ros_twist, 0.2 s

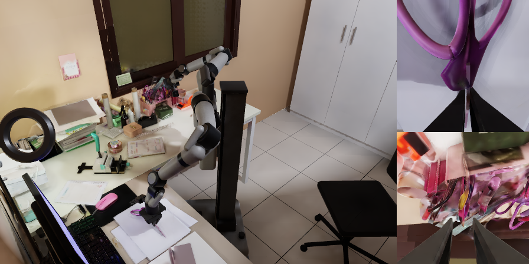R 264 -578 198, 27 -58 -77, 92 40 2, 25. L 293 443 24, 0 0 -100, -76 -64 0, 5. Base. Camera 127 1309 1111, -3 -82 -56, -100 4 0

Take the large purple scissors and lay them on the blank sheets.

right_twist: {linear: {x: 0.000, y: 0.000, z: 0.000}, angular: {x: 0.00, y: 0.00, z: 0.00}}
right_gripper: {position: 0.026}
left_twist: {linear: {x: 0.010, y: 0.004, z: 0.000}, angular: {x: 0.02, y: -0.06, z: 0.03}}
left_gripper: {position: 0.026}
cmd_vel: {linear: {x: 0.000, y: 0.000}, angular: {z: 0.00}}
